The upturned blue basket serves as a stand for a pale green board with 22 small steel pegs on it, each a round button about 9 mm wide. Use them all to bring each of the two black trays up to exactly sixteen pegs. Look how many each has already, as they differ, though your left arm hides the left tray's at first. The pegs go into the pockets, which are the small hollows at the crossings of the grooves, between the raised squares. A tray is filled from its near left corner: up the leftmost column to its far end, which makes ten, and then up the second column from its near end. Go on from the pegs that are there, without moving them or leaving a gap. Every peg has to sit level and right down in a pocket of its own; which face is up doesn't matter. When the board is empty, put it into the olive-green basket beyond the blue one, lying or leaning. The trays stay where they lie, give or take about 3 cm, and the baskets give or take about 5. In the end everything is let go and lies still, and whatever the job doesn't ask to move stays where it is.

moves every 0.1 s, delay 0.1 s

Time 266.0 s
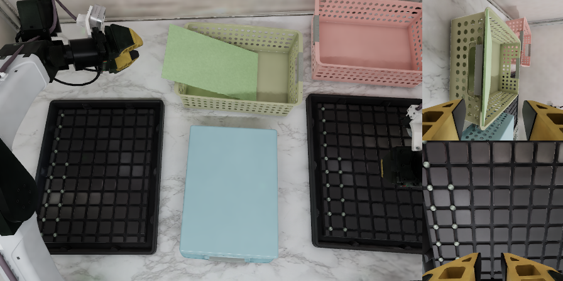C571 R589644283501599516600500496018 L461637352586536537540408497046

L499502498
L499508499
L499507500
L499505501
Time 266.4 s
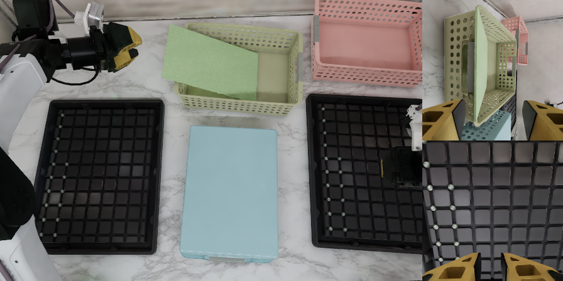C571 R589644283501599516600500496018 L461636351586536536540408497046

L500503502
L500503502
L500503502
L499503502
L499502502
L499502502
L500502502
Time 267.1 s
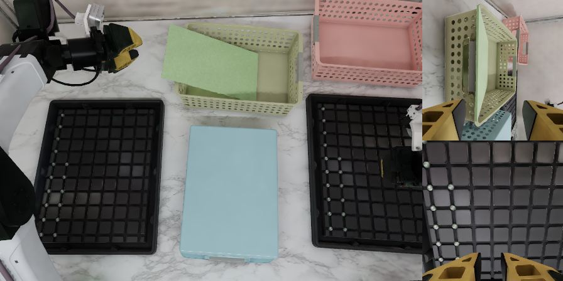C571 R589644283501599516600500496018 L461637351586536537540408497046

L500503501
L500503501
L499503501
L499503501
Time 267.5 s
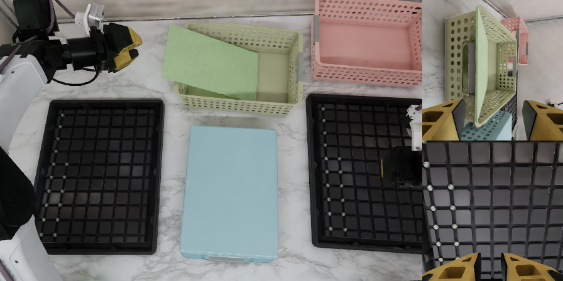C571 R589644283501599516600500496018 L461636351586535537540408496046

L500503501
L500503501
L500503501
L499503501
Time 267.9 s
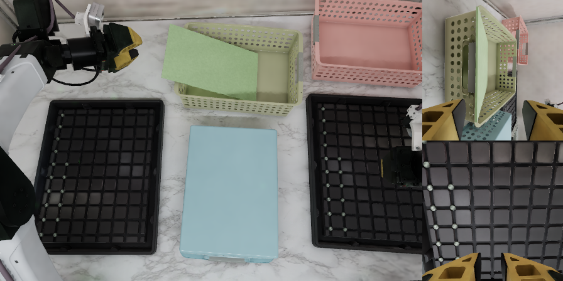C571 R589644283501599516600500496018 L461636351586535537539408496046

L499503501
